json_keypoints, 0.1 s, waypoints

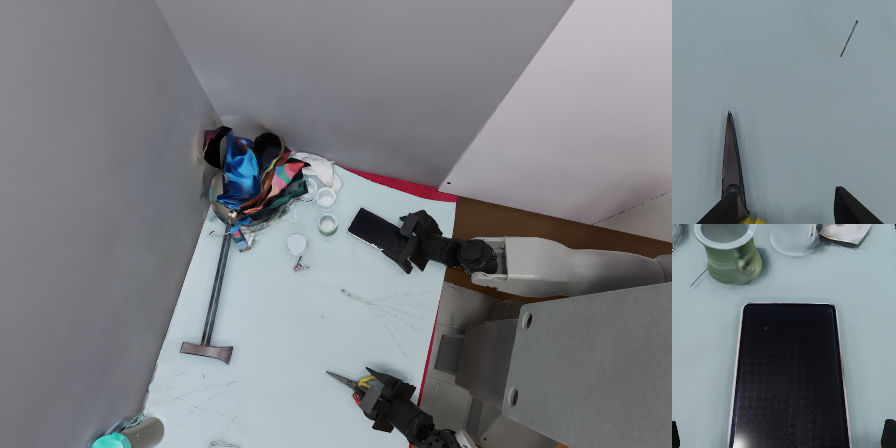R 360 -199 69, 77 -16 -62, -21 -98 -1, 89. L 338 127 77, 72 -27 -64, -25 -96 12, 44. Camera 428 52 966, 8 -25 -96, -95 -30 0
{"right": {"points": [268.4, -179.5, 143.1, 371.9, -145.4, 68.9, 349.0, -252.2, 68.2]}, "left": {"points": [251.7, 159.2, 153.4, 330.5, 96.4, 80.8, 346.5, 157.6, 73.2]}}

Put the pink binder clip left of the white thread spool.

{"right": {"points": [263.7, -179.2, 153.2, 366.1, -145.2, 77.2, 343.3, -252.6, 77.7]}, "left": {"points": [285.9, 150.9, 147.2, 358.0, 75.8, 78.7, 381.5, 138.2, 68.1]}}
